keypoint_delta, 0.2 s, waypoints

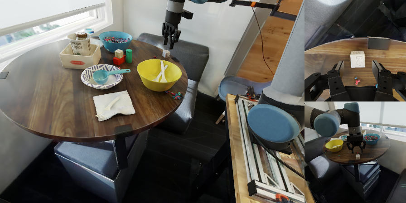R 117 287 787, 0 100 1, 44 1 -90, 50. Camera 357, 7 67 74, 99 -11 0

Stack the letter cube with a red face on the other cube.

R499523500496500502504499496
